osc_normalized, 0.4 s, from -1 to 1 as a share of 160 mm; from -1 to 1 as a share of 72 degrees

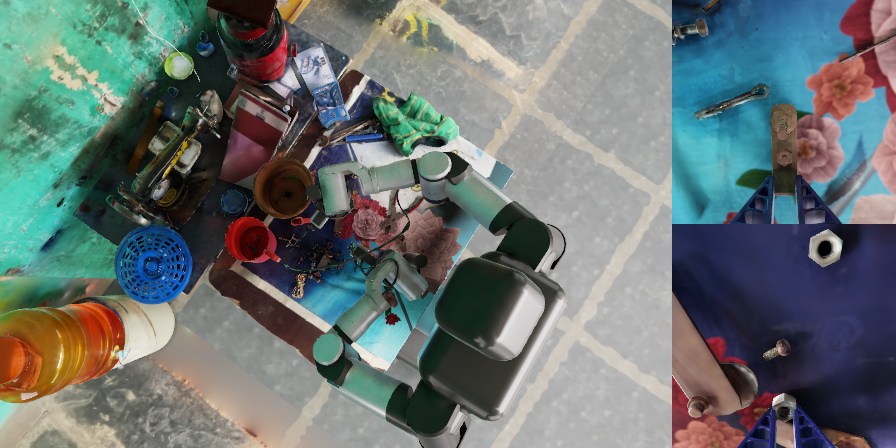R 457 -141 13, 1 0 -100, 99 -12 1, 12. L 250 -27 17, 26 -1 -97, -5 -100 0, 15. Camera 328 72 1501, 6 -10 -99, -85 -52 0

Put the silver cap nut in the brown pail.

[0.012, 0.042, 0.294, 0.001, -0.029, -0.081, 1.00, 0.007, 0.028, 0.002, -0.001, 0.000, -0.178, 1.00]
